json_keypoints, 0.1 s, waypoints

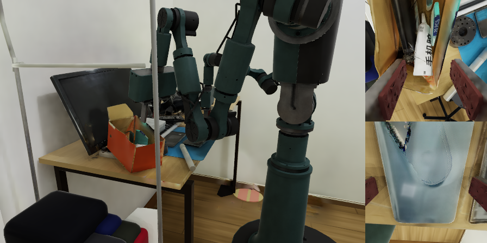R 404 -138 20, 0 0 -100, 27 -96 0, 85. L 363 369 164, 26 -6 -96, -20 -98 0, 38. Camera -93 964 381, 48 -83 -30, -87 -50 0
{"right": {"points": [404.0, -138.0, 140.2, 389.8, -87.2, 20.3, 418.3, -188.3, 20.0]}, "left": {"points": [331.9, 376.1, 279.3, 357.1, 340.9, 163.7, 369.0, 398.0, 163.6]}}

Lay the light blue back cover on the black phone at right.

{"right": {"points": [404.5, -138.2, 135.5, 389.6, -87.5, 15.7, 418.1, -188.6, 15.3]}, "left": {"points": [332.5, 376.8, 279.6, 357.4, 341.2, 164.0, 369.0, 397.7, 163.6]}}
